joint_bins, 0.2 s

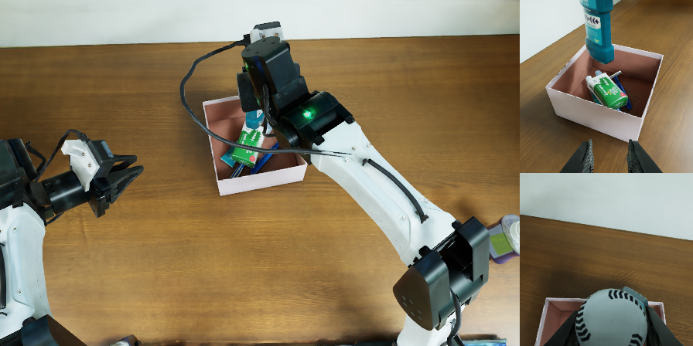R joints 34 110 103 -30 17 14, 490 14 262, 79 18 -58, 21 -98 -1, 35. L joints 25 84 62 -48 69 71, 328 229 232, 51 -79 -34, -84 -54 -1, 20. Camera 39 35 907, 37 -2 -93, -4 -100 1

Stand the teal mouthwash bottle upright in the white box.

146 153 163 105 153 151 57 128 128 128 128 128 128 51
